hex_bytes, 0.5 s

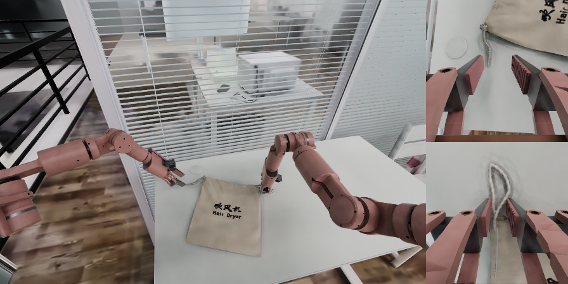R 216 692 575, 4 96 28, -12 28 -95, 20. L -132 634 574, 53 82 22, 19 14 -97, 40. Base. Camera 716, 0 61 79, 100 0 0

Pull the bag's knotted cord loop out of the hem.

7BC7E780B8037DA77BFFF7D87FE84B823822759834800800800
